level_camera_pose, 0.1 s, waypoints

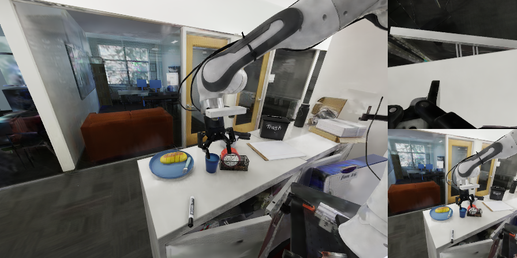R 106 306 451, 18 90 -39, -94 4 -33, 84. Camera 500, 1 39 92, 100 -3 0
R527576363518590461406504467084

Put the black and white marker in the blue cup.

R506600355502583445400500498084
